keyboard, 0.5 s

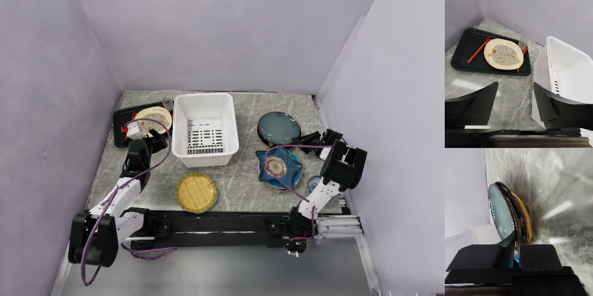R 393 909 587, -28 54 79, 39 82 -42, 6. L -282 799 513, -12 25 96, 92 -33 20, 86. Camera 959, 2 86 51, 100 -3 0

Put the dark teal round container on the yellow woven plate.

R> d2 r8 k1 x6
